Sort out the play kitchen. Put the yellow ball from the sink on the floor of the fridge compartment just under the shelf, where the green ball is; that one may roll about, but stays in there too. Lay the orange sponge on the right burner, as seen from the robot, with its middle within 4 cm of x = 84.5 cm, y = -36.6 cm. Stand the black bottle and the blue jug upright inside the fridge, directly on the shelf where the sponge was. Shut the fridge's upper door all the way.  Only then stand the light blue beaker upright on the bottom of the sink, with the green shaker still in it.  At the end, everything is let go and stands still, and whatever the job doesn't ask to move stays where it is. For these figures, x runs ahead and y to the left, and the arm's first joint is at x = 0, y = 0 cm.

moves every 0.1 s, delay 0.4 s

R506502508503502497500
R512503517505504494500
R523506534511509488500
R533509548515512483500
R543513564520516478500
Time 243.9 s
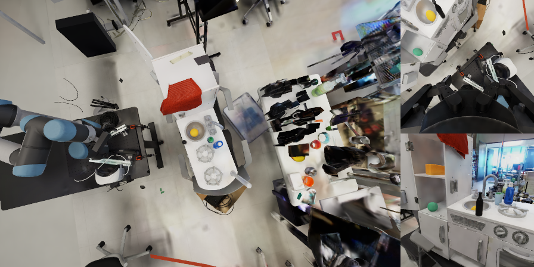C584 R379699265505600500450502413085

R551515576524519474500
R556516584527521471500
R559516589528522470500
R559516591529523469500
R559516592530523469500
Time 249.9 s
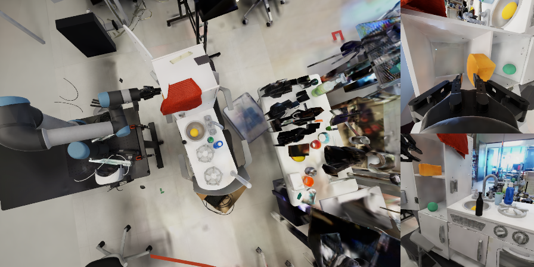C584 R436713335588537531465593487029

R495499498
R498499499
hold
hold
hold
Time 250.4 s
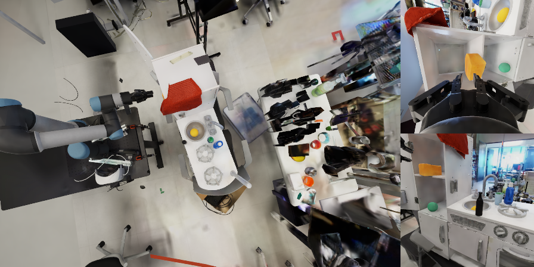C584 R427713332589533532469594489029

hold
hold
hold
R502508498501501495540
R503517497503501489540
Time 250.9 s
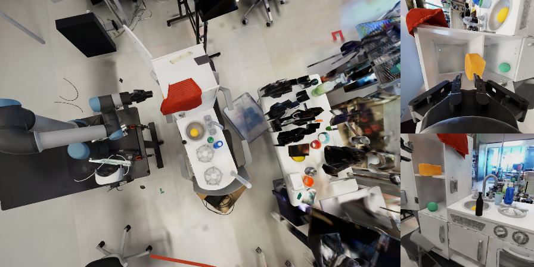C584 R426713332589532532469595489029

R507532495506501481540
R509545493508501474540
R518547495509500474540
R526545499508500476533
R532534503505500483518
R538523508503500489515
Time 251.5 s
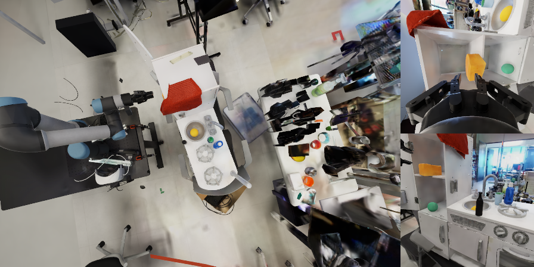C584 R427715332591527532475596491037

R536514509501500494512
R534508509501500497500
R527505508
R521503506
R515503504
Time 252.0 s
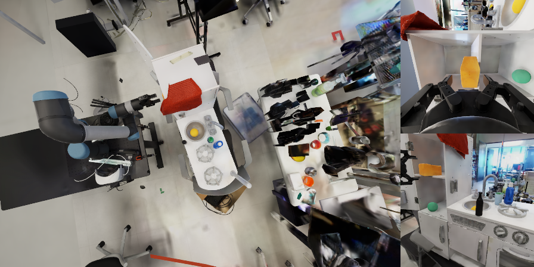C584 R435727332594501533499600500082

R510503502
R506503501
R504502500
R503502500
R502502500
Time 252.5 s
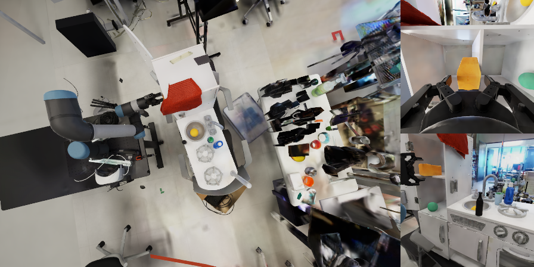C584 R442728334594499533501600500085

R501502500
hold
hold
hold
hold
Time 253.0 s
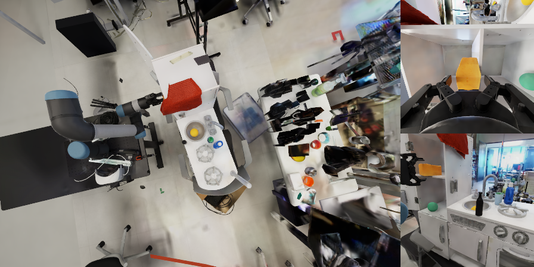C584 R443729334594499533501600500085

hold
R500499499500500500460
R500499499500500500460
R500499500500500500460
hold
R499499500500500500460
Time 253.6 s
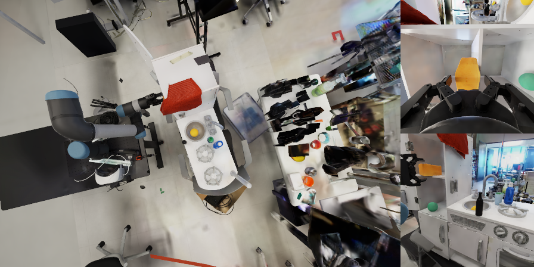C584 R443729334594499533501600500085

R499499500500500500460
R494492498500500500460
R489486496500500500460
R474484488500500500460
R462484481500500500460
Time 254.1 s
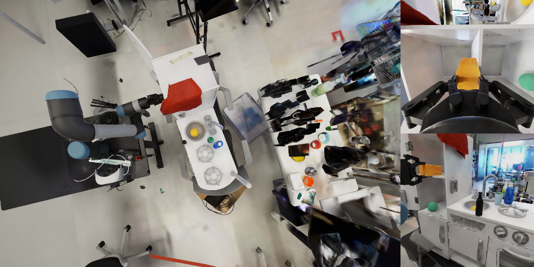C584 R443729334594499533501600500047

R445485469
R432486459
R435488447499500501490
R443489438
R466492426499500503490
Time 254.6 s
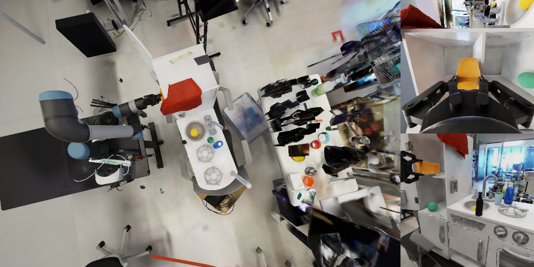C584 R440726333594499533501600500046

R487495417498500504490
R508498409498500505490
R523500404498500506490
R533501401498500507490
R538502399498500507490
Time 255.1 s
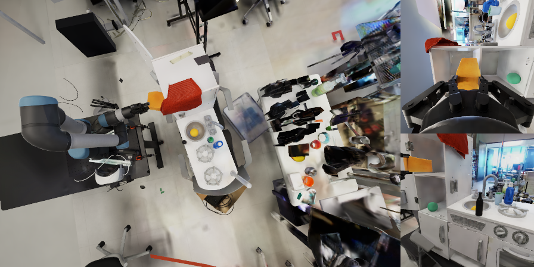C584 R422722315594501533499600500046

R542502398497500507490
R543502398497500507490
R547503398497500507490
R549503399497500507490
R554505401497500507490
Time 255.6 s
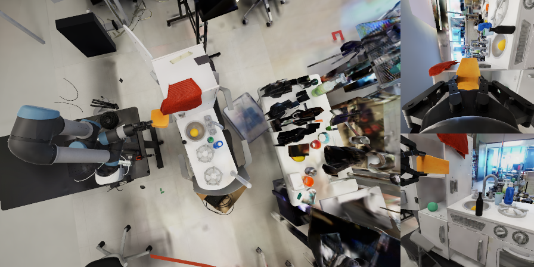C584 R429722287594508533493600497046

R558507403497500508490
R563510407497500508490
R567512410497500509490
R572515414497500509490
R576517418497500510490
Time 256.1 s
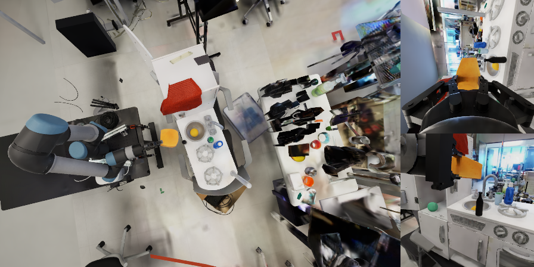C584 R442723260593516532486599494046

R580519422497500510490
R583521426497500510490
R585522429496500510490
R587524431496500510490
R587524433496500511490
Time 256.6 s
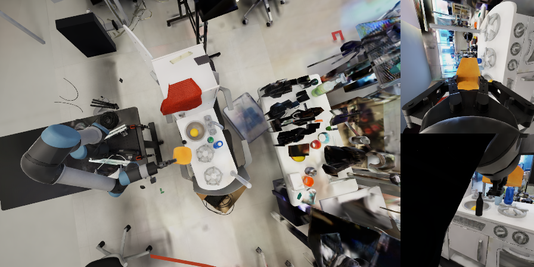C584 R464727231591526532476597491046

R588525435496500511490
R581523441497500510490
R574521447497500509490
R559517459498500507490
R546514469498500505490
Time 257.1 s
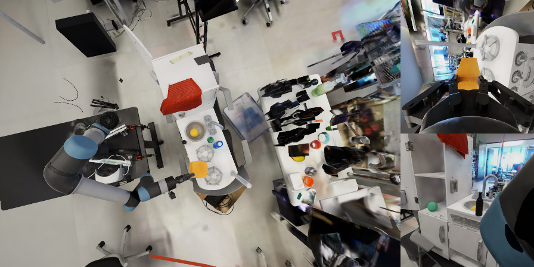C584 R490733209588537530465593487046

R530510480499499503490
R518507489
R510505495
R506504498
R503503500
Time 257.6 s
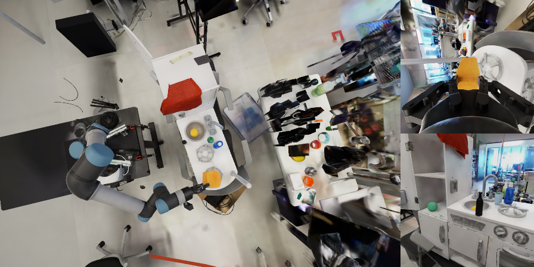C584 R510738194585545529458589485046

R502503500
R502503501
R501502501
hold
hold
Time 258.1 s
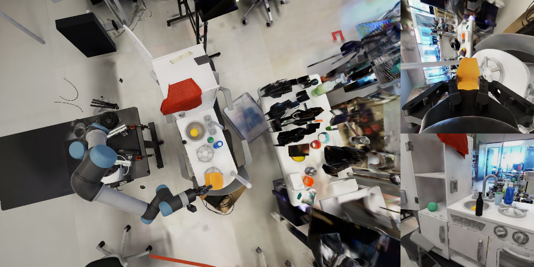C584 R513739192584546529457589485046

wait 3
R504506501
R509513503
R513520504
R515525505
R513524504
R510523503
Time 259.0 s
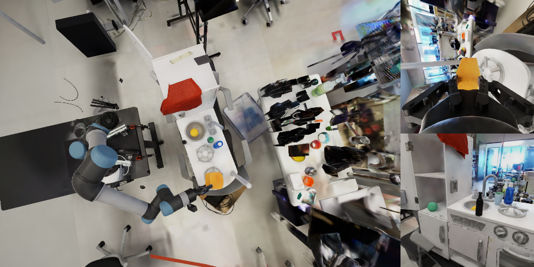C584 R514740192584546530457589484046

R507518501
R504514500
R502509500
R501506500
R501503499
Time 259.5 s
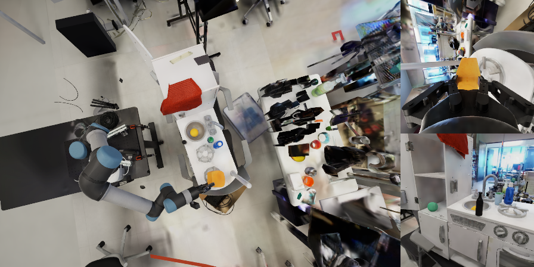C584 R518747194584546530457589484046

R501502499
hold
hold
hold
hold
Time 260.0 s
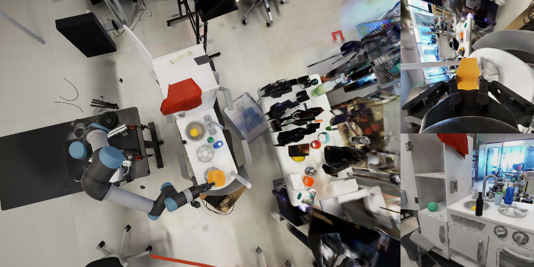C584 R518749194584546530457589484046

hold
R500500500500501500539
R500499500500500500539
R500499500500500500539
R499499501500500500539
R498506500500500500539
R496513500500500500525
R494519499500500500510
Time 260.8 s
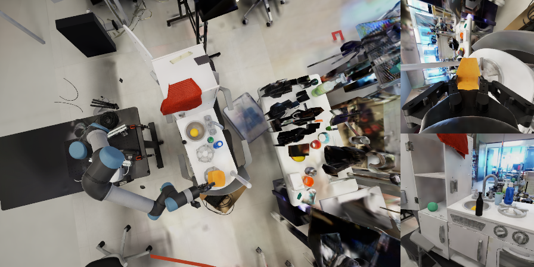C584 R518750194584546529457589484046

R491523498
R483520494
R476515491
R469509488
R465504487
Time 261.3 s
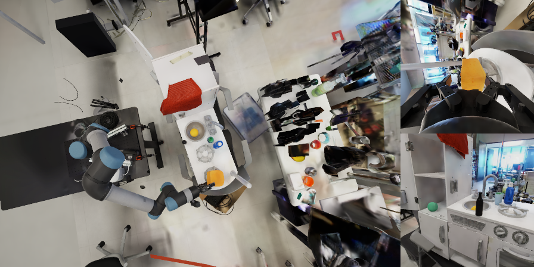C584 R518752194584546529457589484085

R464496488496498498500
R464490490492496496500
R465481498485491492500
R467475504478487489500
R470471520471482485500
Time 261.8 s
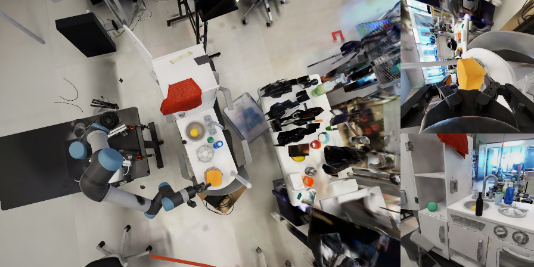C584 R512756192584546529457589485085

R473469533466477481500
R477470548463474479500
R481472559461471477500
R483473568460470477500
R485475572459469476500
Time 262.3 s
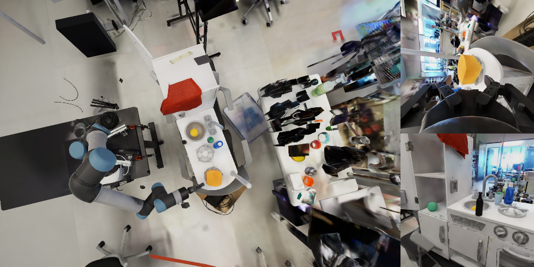C584 R502753191584544530464588469085

R486475575459468476500
R487476575459468476500
R495480575460469476500
R504484574461471476500
R522494568464474477500
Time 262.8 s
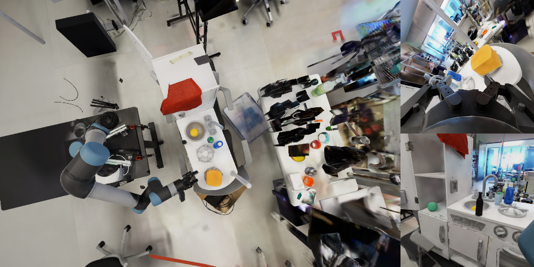C584 R496745207584539538498573431085

R538502563468478478500
R551509553473483481500
R559514545477487483500
R552514535483491487500
R544513526487493490500
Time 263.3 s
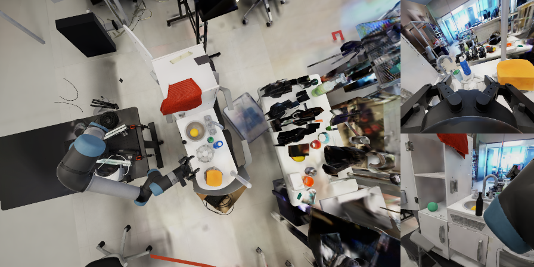C584 R496739231579536549540531414085

R530509517492496493500
R518506510495497496500
R510503505498499498500
R505502502
R502501501
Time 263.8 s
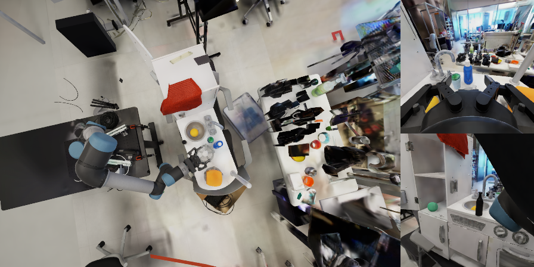C584 R511742244578535552554504416085

hold
hold
hold
hold
R508504505500499500485
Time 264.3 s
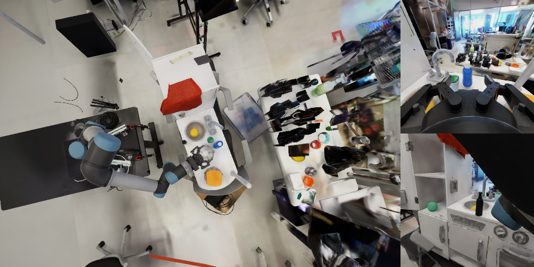C584 R514744246578534552556500417085

R517509510500498500485
R530516519500497500485
R541522527500496500490
R544524529500497500491
R544523530
R537520525
R531516521
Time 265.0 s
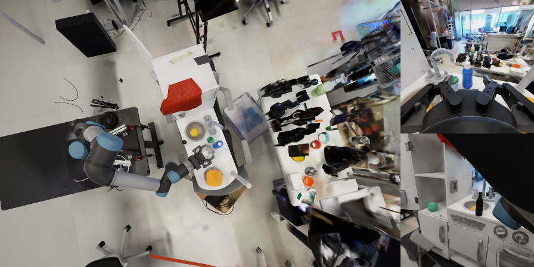C584 R518745248577534553557500418074

R523512516
R516509512
R510506508
R506503505
R503502502
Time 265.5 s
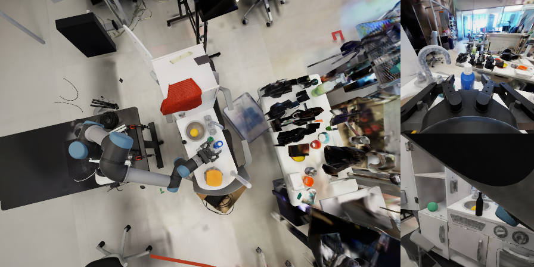C584 R530752256576534555559500419070

R502501501
hold
hold
hold
hold
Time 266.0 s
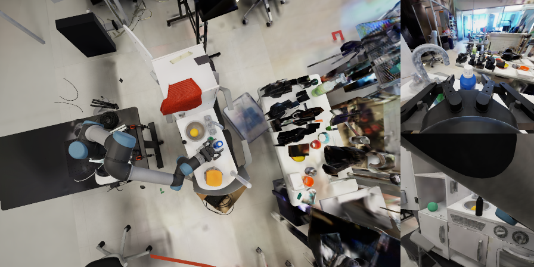C584 R533753258576534555559500419070

hold
R499500500500499500460
R499500500500499500460
R499500500500499500460
R500499500
R500499499500500500460
R500499499500500500460
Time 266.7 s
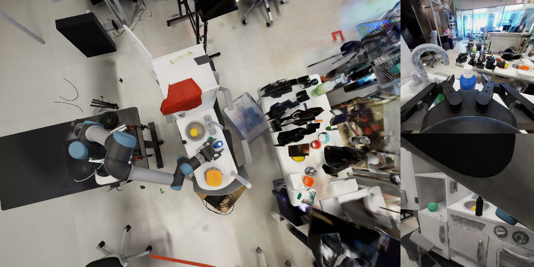C584 R533753259576534555559500419070

R500489498500500500462
R500479498500500500463
R499458499500501500463
R498439499
R486429499
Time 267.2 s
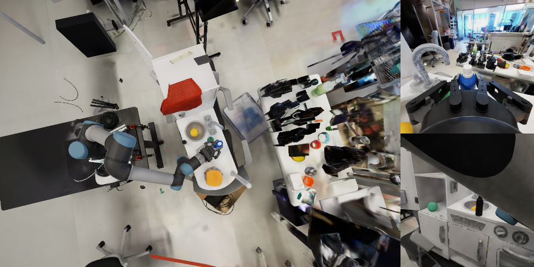C584 R533753259576534556559500420037

R476424499500502499490
R454433499500504499490
R435444499500506499490
R416456499500508500490
R404466498500509500490
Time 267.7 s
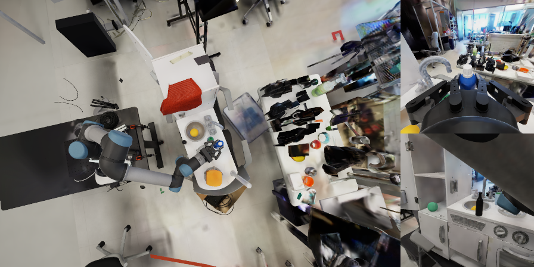C584 R533744259576534556559500419037

R395472498500510500490
R391476499500510500490
R389478502500510500490
R388479505500510499490
R389480512500510499490
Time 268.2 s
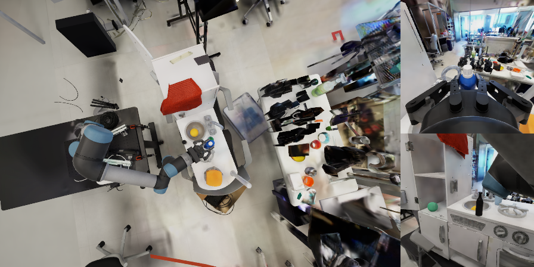C584 R516727258578534552555500417037

R390481518500510499490
R394482529500510500490
R397483538500509500490
R403485551500508500490
R408486561500507500490
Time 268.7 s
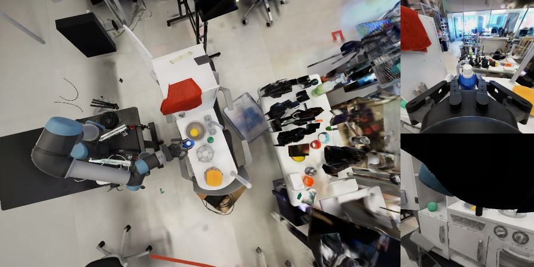C584 R481719258584534543546500411037

R417488573500505500490
R424489581500505500490
R434490589500503499490
R441492594
R449493598
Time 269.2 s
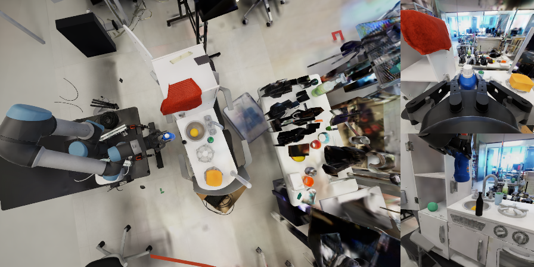C584 R453715268587534536538500408037

R455493602
R466494604
R475494606
R488495598
R498496590
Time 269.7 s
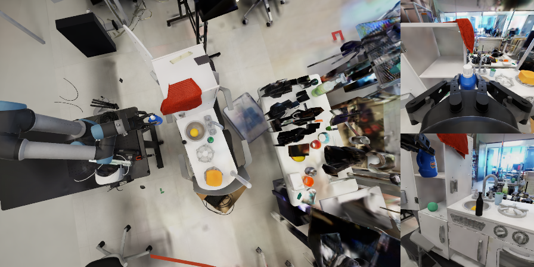C584 R432712297588534533535500406037

R503497572
R506498556
R505499537
R503499522
R501499512
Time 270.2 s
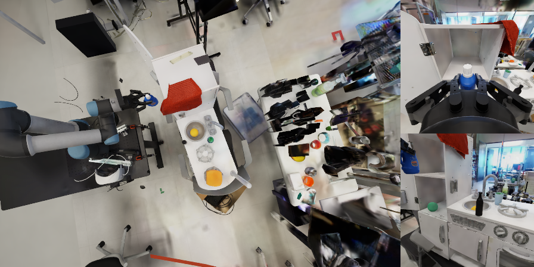C584 R426711327588534532535500406037

R500499506
R500499503
hold
hold
hold
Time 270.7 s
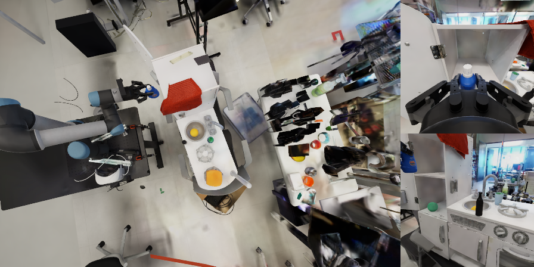C584 R427710337588534532535500406037

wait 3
R509500503
R518500506
R537501513
R553501518
R568501523
R579501526
R576502525
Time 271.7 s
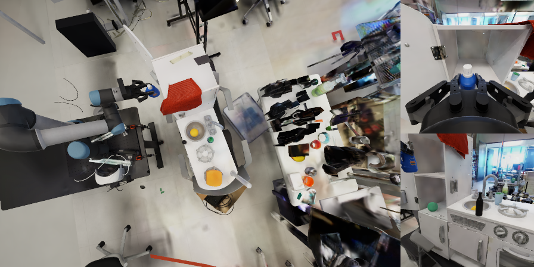C584 R429710339588533532534500406037

R571503523
R557505518
R545506514
R531508509
R521509505
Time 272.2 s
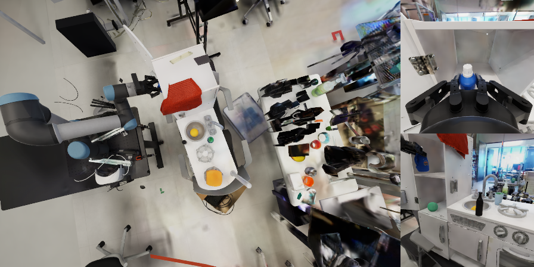C584 R448710346588533533534500406037

R512509502
R507508500
R504505499
R503503499
R502502499
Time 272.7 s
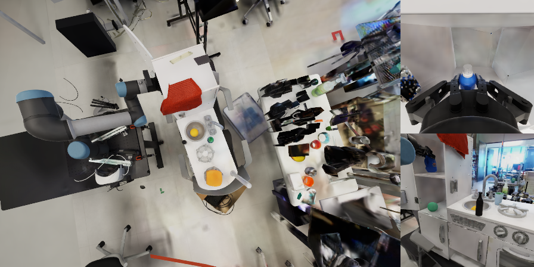C584 R460712351588533533534500406037

R502501499
hold
hold
hold
hold
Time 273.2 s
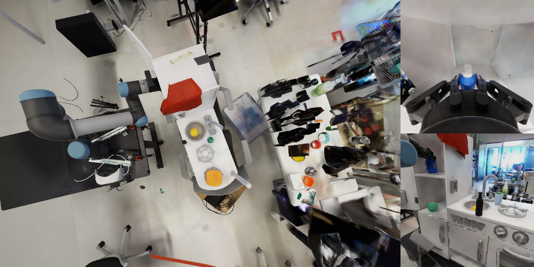C584 R461714351588534532534500406037

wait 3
R499500500500501500523
R499500500500501500523
R499499500500501500523
R499499501500500500523
R489499497500500501523
R479499494500500501510
R458499487
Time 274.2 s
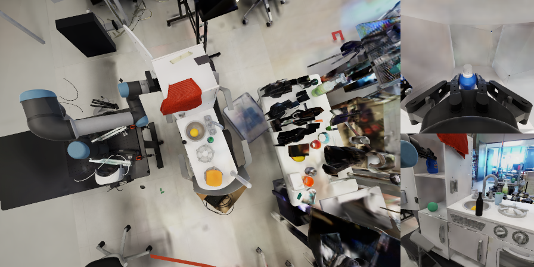C584 R462714351589533532534500406037

R441499481
R423498473
R410498468
R414502458
R421507450
